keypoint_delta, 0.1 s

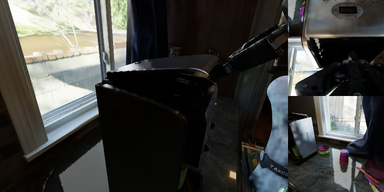R 131 70 267, -65 67 35, -49 -2 -87, 0. Camera 446, 0 39 92, 100 0 0

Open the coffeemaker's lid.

R497469501506501506502502498
